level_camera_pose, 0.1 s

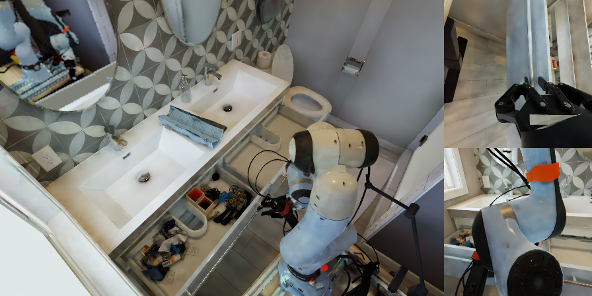R 194 1139 560, -71 70 5, -59 -64 49, 31. Camera 1043, 0 76 65, 100 0 0
R549785390429570505441436549031

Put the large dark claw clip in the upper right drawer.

R549774392438579504434446552030
